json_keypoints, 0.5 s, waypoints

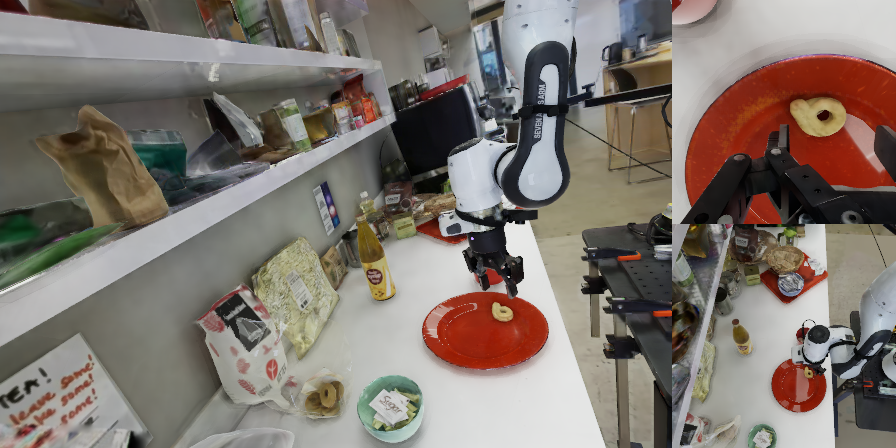R 404 45 70, -1 1 -100, -81 59 1, 63. Camera 346 746 537, 48 -83 -29, -87 -40 -31
{"arm": {"points": [405.4, 44.0, 190.2, 437.6, 20.3, 69.7, 370.5, 69.5, 70.8]}}

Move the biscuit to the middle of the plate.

{"arm": {"points": [406.0, 45.4, 137.6, 438.5, 18.9, 17.8, 374.2, 71.4, 17.5]}}
